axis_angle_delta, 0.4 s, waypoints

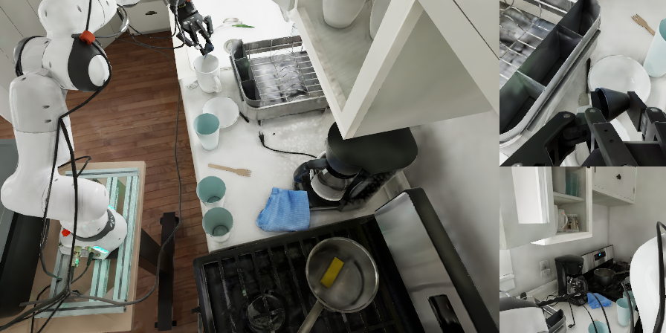R 380 529 218, 46 -57 -68, -77 -64 2, 33. Camera 457 -324 1017, 4 45 -89, 100 -7 1

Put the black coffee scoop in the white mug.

position: -0.2 1.2 -6.4; rotation: 0.86 -0.43 0.28 1.1; gripper: 0.0
